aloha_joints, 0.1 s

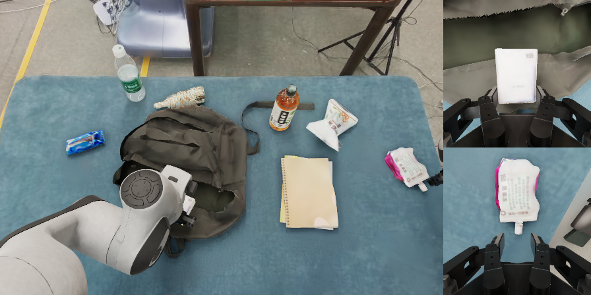R joints -40 26 0 -113 0 140 -108, 471 -642 96, 0 0 -100, 39 -92 0, 40. L joints -14 3 -9 -156 0 161 -43, 379 87 75, 3 -2 -100, -42 -91 1, 51. Camera 243 -37 876, 39 0 -92, -1 -100 0
[-0.252, 0.057, -0.150, -2.718, -0.003, 2.813, -0.754, 0.60, -0.690, 0.462, -0.003, -1.977, -0.002, 2.437, -1.881, 0.47]

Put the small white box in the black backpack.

[-0.270, 0.202, -0.114, -2.635, 0.076, 2.884, -0.824, 0.14, -0.694, 0.535, -0.010, -1.977, 0.004, 2.511, -1.832, 0.47]
